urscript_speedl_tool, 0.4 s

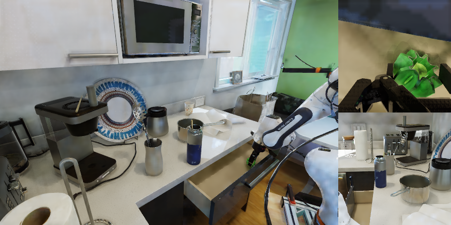R 530 687 874, -12 99 11, -68 0 -73, 64. Camera 550, 0 36 93, 100 1 0

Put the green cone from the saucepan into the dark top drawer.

speedl(in_tool([0.000, 0.001, 0.000, 0.00, 0.00, 0.00]), a=5)
rq_move(184)
